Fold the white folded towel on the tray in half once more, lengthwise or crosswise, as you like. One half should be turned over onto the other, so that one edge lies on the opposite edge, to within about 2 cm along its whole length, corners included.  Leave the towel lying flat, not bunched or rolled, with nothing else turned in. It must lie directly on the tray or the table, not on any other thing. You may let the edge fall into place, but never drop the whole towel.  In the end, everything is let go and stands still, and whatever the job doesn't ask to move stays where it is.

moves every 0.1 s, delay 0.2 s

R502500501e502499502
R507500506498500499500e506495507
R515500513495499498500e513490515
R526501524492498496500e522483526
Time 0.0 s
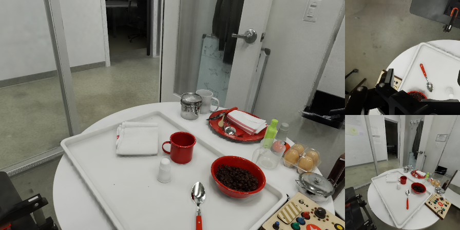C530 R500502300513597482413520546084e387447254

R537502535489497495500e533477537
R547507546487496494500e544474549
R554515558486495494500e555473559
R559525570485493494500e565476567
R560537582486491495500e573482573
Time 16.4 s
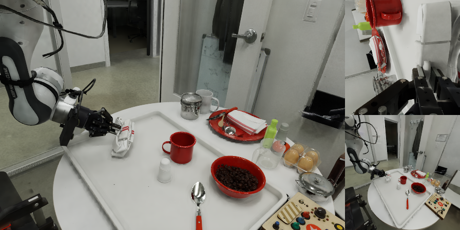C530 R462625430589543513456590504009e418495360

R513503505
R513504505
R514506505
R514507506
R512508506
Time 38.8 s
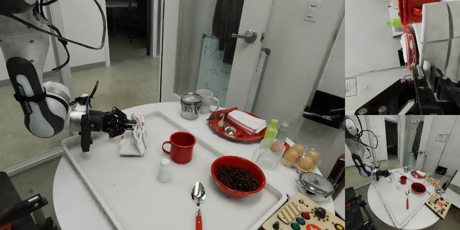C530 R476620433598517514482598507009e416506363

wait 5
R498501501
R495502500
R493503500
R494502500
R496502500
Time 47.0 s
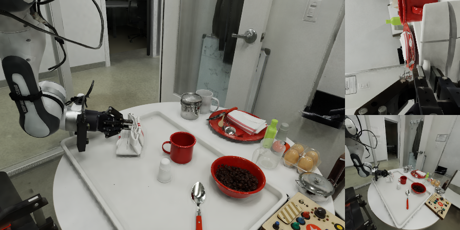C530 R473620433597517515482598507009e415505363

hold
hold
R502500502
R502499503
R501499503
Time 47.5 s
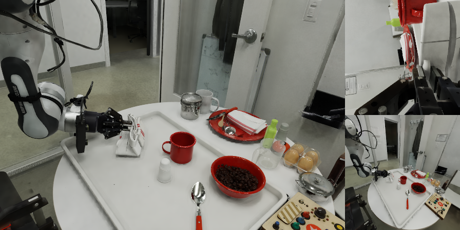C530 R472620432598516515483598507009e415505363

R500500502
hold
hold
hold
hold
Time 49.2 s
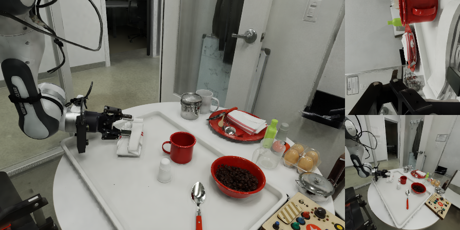C530 R473620432598515515484598508060e415505363

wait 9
R498498500499500508500
R496496499498500516500
R495495499497500524500
R496491497495500529500
R497487494494500531500
R497486491493499531500
R495488489493498531500
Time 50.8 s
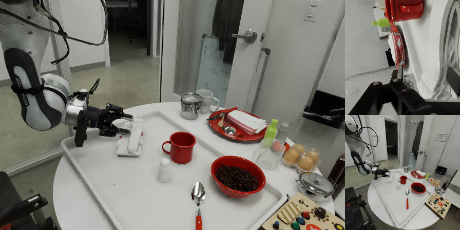C530 R472621435593535513464593507060e420498361

R494490488493497531500
R493492489493497530500
R493492490494497530500
R493492491494497530500
R494493492495497530500
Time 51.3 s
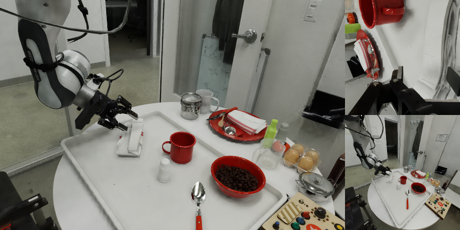C530 R472620435577563510436577503060e433486355

R494493493495496529500
R495494494496496529500
R495495495497496529500
R495495497497496529500
R496496498498496529500
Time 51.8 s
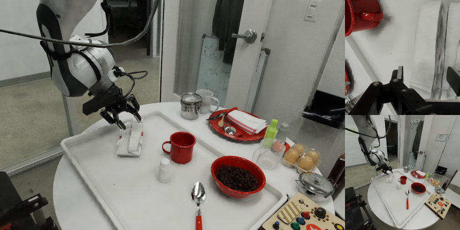C530 R472621433550587504413550500060e446482348

R496498501498496529500
R496502503499496529500
R497504507500496528500
R499506509500496528500
R500506509499497528500
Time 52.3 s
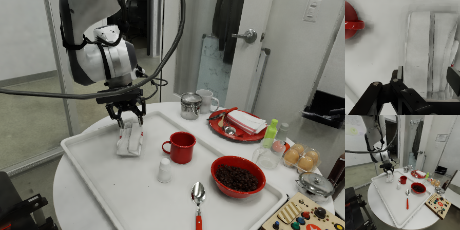C530 R472622431513599499401513499060e462485340

R501506510499497527500
R502505511500497526500
R502503511501497520500
R503503511501498519500
R502503510501498519500
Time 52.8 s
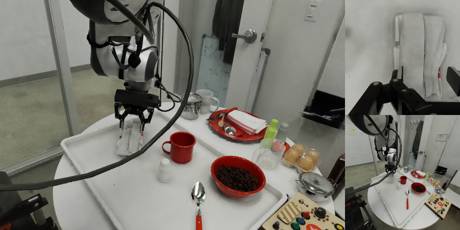C530 R471625430484599494401484498060e472495336

R502501510501498518500
R505498510502498513500
R506496510503499508500
R506494509504499504500
R505492508503498502500
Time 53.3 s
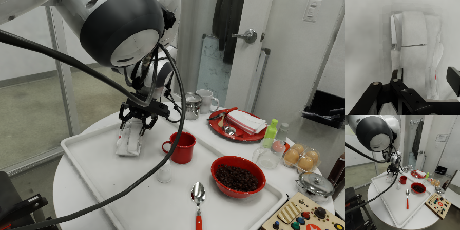C530 R470629431464593492407464499060e476506335

R506491506503498501500
R507490505503498501500
R507492504
R505494501
R503498499
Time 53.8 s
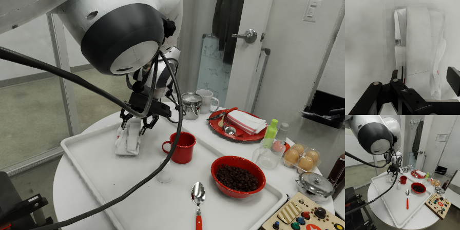C530 R470628433463593493407463498060e477508335

hold
hold
R498500499
R498500499
R498500499
R498500499
R498500499
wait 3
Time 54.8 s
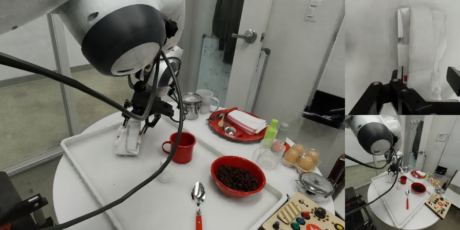C530 R471627433462592494408462497060e477508334

hold
hold
R498508503500501499524
R496516505500501498524
R493521506500501498522
R492524507500501498513
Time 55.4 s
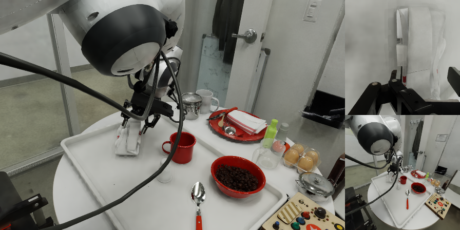C530 R471627433462592494408462496071e477508334

R494522507500501498505
R496519507500502497500
R498514507501502497500
R499511507501502497500
R498509506501502497500
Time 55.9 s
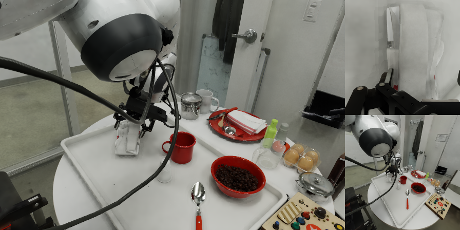C530 R465632433461592493408460496084e476510336

R497508504501502496500
R496507503500502496500
R496505502500502496500
R498502501500502496500
R499500501500502496500
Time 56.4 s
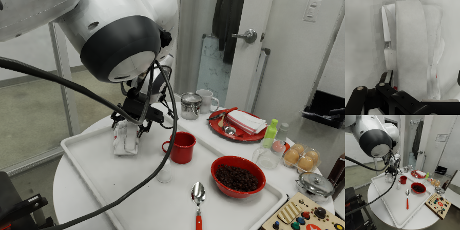C530 R463633433460592493408460496084e476511336

R500497500500501496500
R500494500500501496500
R500492500501501496500
R500490500501501496500
R498488499501501495500
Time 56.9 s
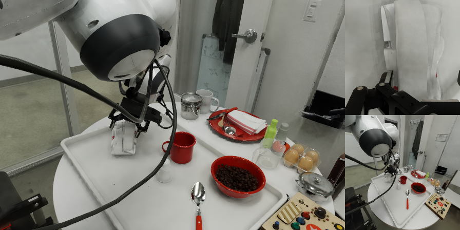C530 R461633433460592493408460496084e476510336

R496486498501501493500
R493486497501501491500
R490487496501501489500
R488491495501501488500
R487493495502501487500
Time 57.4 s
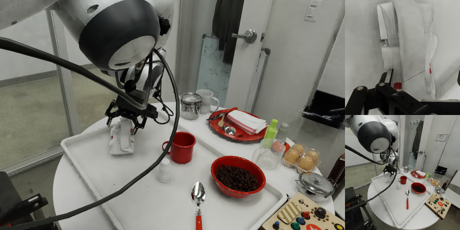C530 R458629434464593494407464496084e475505336

R488497495502501486500
R489499494502501486500
R489494494502500484500
R489489495502500482500
R499471495502500480500
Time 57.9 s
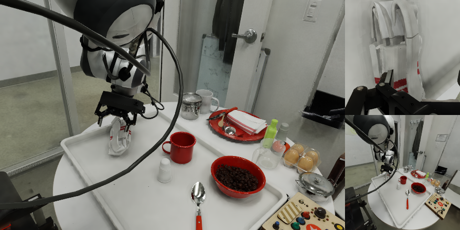C530 R452628433473596496404473496084e472499337

R510453494503500479500
R528442494503501480500
R542438491503501482500
R537455490502501486500
R526473489501501490500
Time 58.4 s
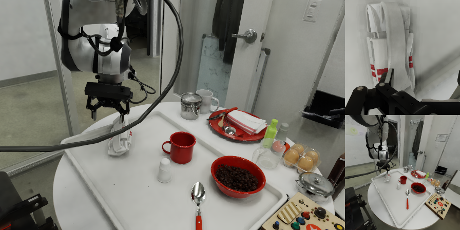C530 R452615433492600499400492495084e465485337

R513489489500500494500
R506498492500500496500
R504500495500500497500
R505499497501501497500
R504497499501501497500
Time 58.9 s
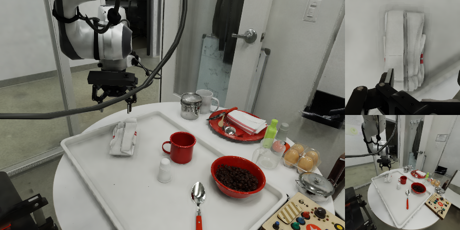C530 R457609431498600499400498495084e463477334

R503496501
R501497502
R500498502
hold
hold
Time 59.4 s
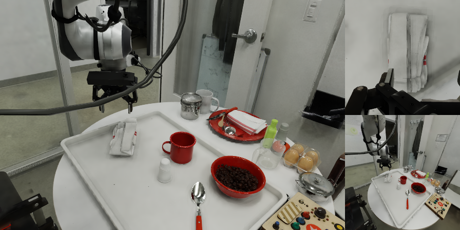C530 R459608430500600499400500496084e463476334

hold
hold
hold
hold
R511510504500501500460
R522520507500502500460
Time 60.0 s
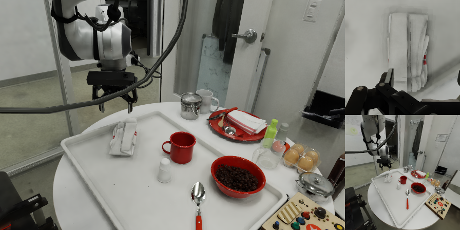C530 R459608430501600500400501496084e463476333

R526523509500502501460
R527532513500503502460
R525539515500503502466
R521540516500503503476
R515541515500502503485
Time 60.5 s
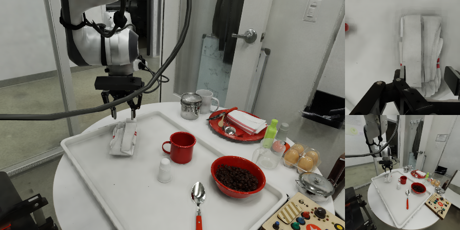C530 R466613430502600499400502500049e464479334

R510538514501501503494
R507534513
R504525511
R503522510
R502520509
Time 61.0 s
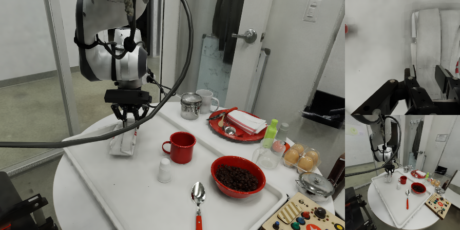C530 R471624431501600499400501504030e467488338

R502519509
R502519508
R501517507
R501517507
R501518506
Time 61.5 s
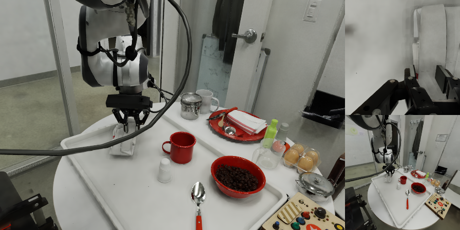C530 R471628432501600500400501504030e467492339

R501518506
R501516506
R501514506
R501513506
R501512506
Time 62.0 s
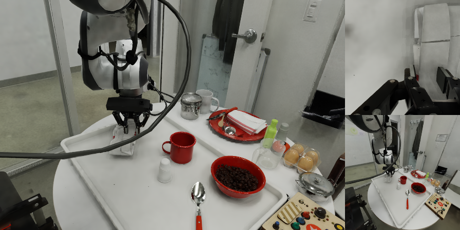C530 R471630432501600500400501504030e467494340

R501512505
R501510503
R500507501
R499505499
R499505498
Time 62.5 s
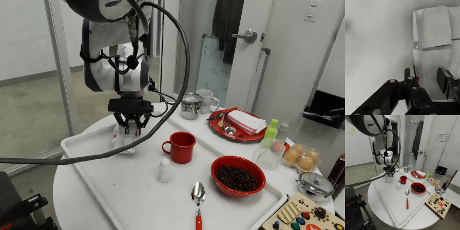C530 R472632434500600501400500503030e467496341

R498505498
R498505497
R498505497
R498505497
R498505497
R498505497
R499505497
R499505497
R499505497499500501470
R498505497499500501470
R499505497499500500472
R499506496498500500482
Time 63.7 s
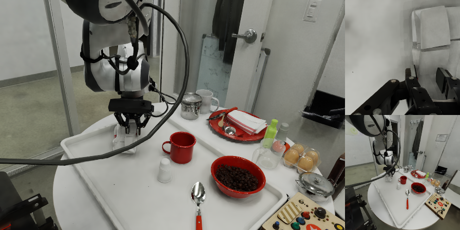C530 R472632435500600501400500503023e467496341

R496506495498500501490
R496506495498500501491
R496506495498500501491
R496506495
R496506495
R496506495
R496506495
R496501495499500493491
R497496495499500485491
R498492495500501478491
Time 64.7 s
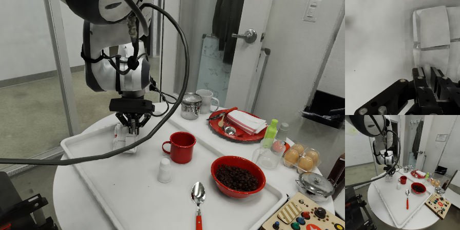C530 R473632435501600501400501502009e465495342

R497489493501502474491
R496487491502502473491
R496485490503502473491
R496485490503503473491
R496485489503503474491
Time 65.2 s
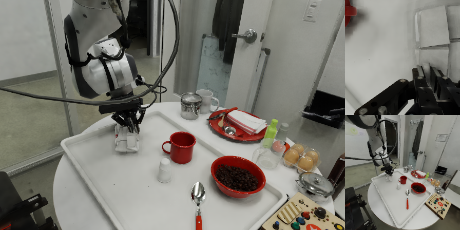C530 R474630437529596502404529501009e455491348

R497485487503503473491
R497485487503503473491
R497486487503504473491
R498487487503504473491
R498490487503504472491
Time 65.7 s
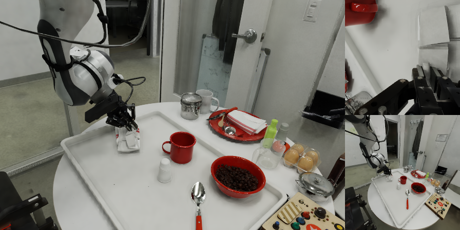C530 R473628437560580506420560501009e438489355

R499493488503503472491
R498496489503503472491
R498498491504503471491
R496503492503503477491
R493507493503503483491
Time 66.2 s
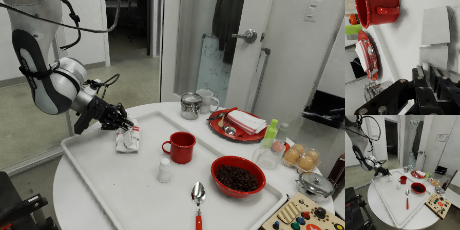C530 R471625436584554508446584504009e423494359

R492511493502503491491
R491513492501503496491
R492511491501503498491
R493506490501504499491
R492505490501504500491
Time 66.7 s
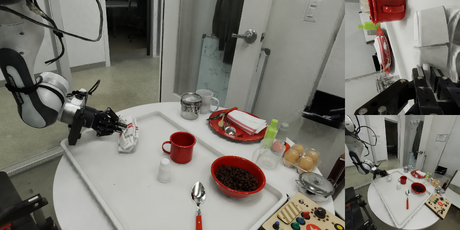C530 R466627436592538510461592505009e413503362

R493504489501504501491
R492505488501504501491
R491506487501505501491
R489506487501505501491
R488507486500505501491
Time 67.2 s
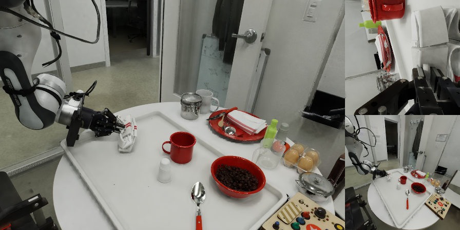C530 R464628436592537511463593506009e412504362

R490507486500505502491
R492506486500505502491
R495506486500505502491
R496505486500505502491
R496505486500505502491
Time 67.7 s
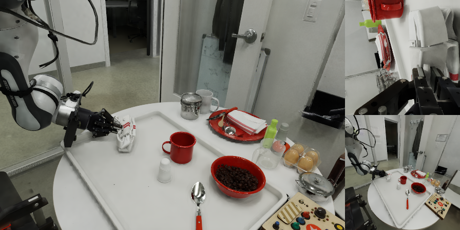C530 R461628436593536512463593506009e411505362

R496505486500505502491
R497505487500505502491
R499505489500504502491
R501504491500503502491
R502504494
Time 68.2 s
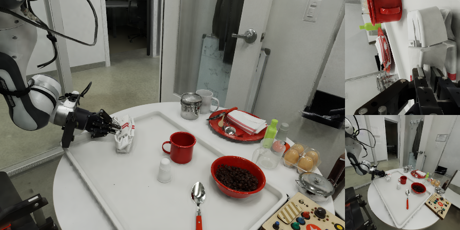C530 R460628435593536509463593507009e411505362

R502503495
R502503496
R501502497
R501502497
R501502497
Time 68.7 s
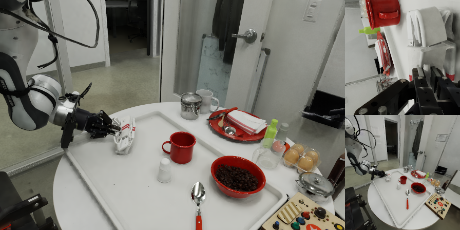C530 R460629433593537507462592508009e412505362

R501502497
R501502497
R501502497
R500502498
R500502498
R500502498
R500502498
R500502498
R500502498
R500502498
R500502498
R500502498
R500504498499499501514
R499506498499499502507
R499507498499499503507
R500507500499499504500
R500506502500499504500
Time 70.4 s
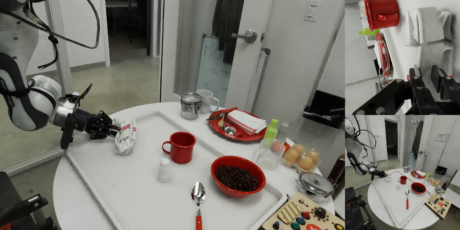C530 R460630432592538507462592508016e412505362

R500506502500499504500
R499506502500499504500
R499506502500499504500
R499506502500499504500
R498506502500499504500
R498506502500498504500
R498506502500498504500
R498506502500498504500
R498506502500498504500
R498506502500498504500
R498506502500498504500
R498506502500498504500
R494505502500498504500
R490505501500498505500
R484502501499498508500
R479500500499498511500
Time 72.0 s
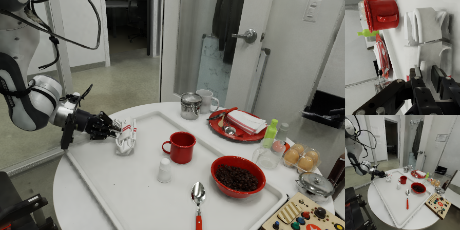C530 R460630432592538506462592508016e413505362

R476492500499498518500
R479480500498498522500
R487465503498498524500
R491455506498497526500
R497451506498496526500
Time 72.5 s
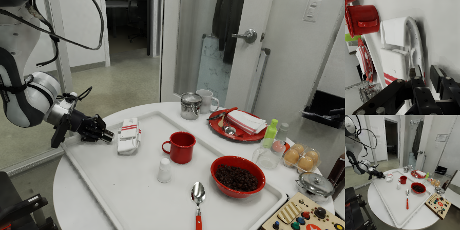C530 R452634430582556504443582508016e417498361

R503452502497496525500
R508458498497496525500
R511463497497495525500
R514468497498495525500
R516472498498495524500
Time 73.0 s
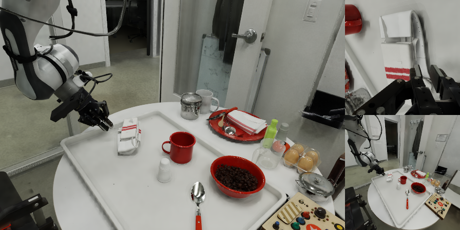C530 R451624433560580502420560508016e431484354

R520475499498495524500
R524478500498495524500
R528481501499495523500
R529484502500495521500
R525488504500494516500
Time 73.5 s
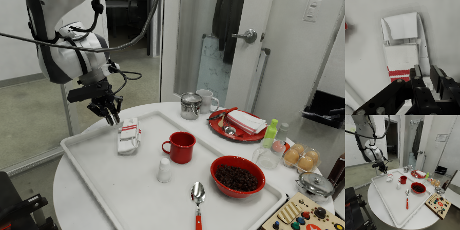C530 R457618432529596500405529508016e447478346

R520494506500494512500
R516498508501494509500
R513500510500495507500
R513500510500495505500
R515500509500495504500
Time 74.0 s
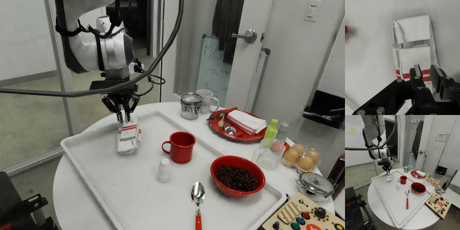C530 R465616431507600500400507507016e460480338

R516499507499495503500
R517498506499496503500
R516498505499496503500
R513497505499496501500
R511497504499495500500
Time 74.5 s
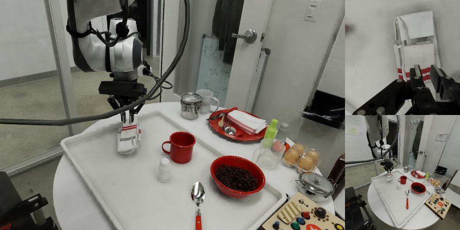C530 R468617433499600501400499507016e464483337

R508497503498495498500
R507496503498495498500
R507496503498496498500
R508496503498496497500
R507496502499496498500
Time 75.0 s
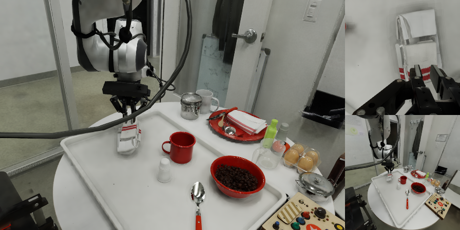C530 R469617433498600501400498506016e466484336

R505498502499497498500
R502499501
hold
hold
R502501499
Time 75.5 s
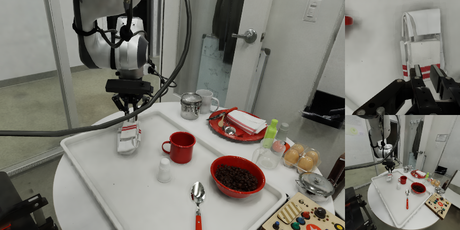C530 R470616434499600500400499503016e465484337

R503501498
R502500499
hold
hold
hold
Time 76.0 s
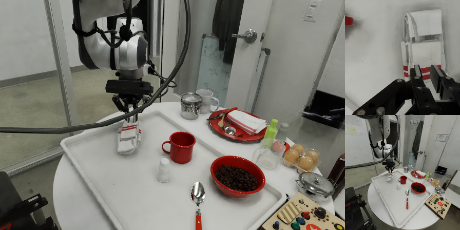C530 R471616434500600499400500503016e465484337

hold
R505510502501501500484
R510522503501501500484
R511531505501501500487
R509536507
R505530509
